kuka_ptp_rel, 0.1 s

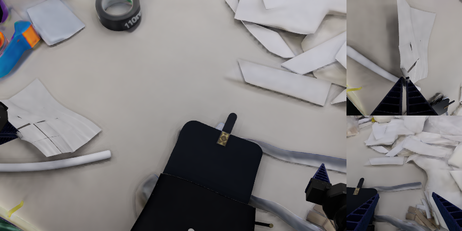R joints -10 -8 -6 -138 -15 88 -92, 432 -212 222, 78 14 -61, 17 -99 -2, 103. L joints 18 33 32 -121 55 88 21, 252 419 102, 37 -7 -93, 91 -17 38, 8. Camera 149 -8 879, 34 17 -92, 45 -89 0

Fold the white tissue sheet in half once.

L: PTP_REL {A1 -3.34, A2 1.72, A3 -1.90, A4 1.22, A5 -1.01, A6 1.66, A7 -2.28}
L: GRIP(0.0)
